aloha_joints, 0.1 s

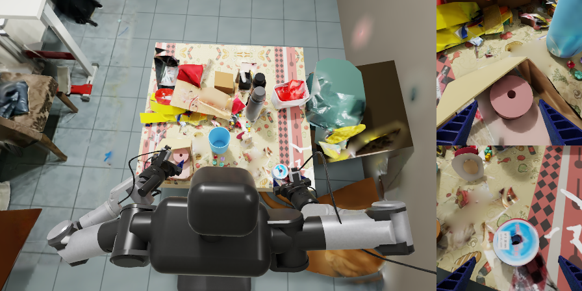R joints -37 -105 104 -137 58 40 41, 244 -329 72, 71 21 -67, 29 -96 1, 103. L joints 14 63 -22 -143 11 41 52, 318 184 98, 70 -35 -62, -45 -89 0, 79. Camera 13 -11 1206, 31 0 -95, 3 -100 1
[0.251, 1.098, -0.381, -2.496, 0.186, 0.723, 0.916, 0.77, -0.641, -1.832, 1.817, -2.385, 1.020, 0.703, 0.712, 1.00]

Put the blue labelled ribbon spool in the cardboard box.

[0.248, 1.113, -0.367, -2.515, 0.201, 0.739, 0.908, 0.76, -0.640, -1.832, 1.816, -2.385, 1.020, 0.703, 0.712, 1.00]
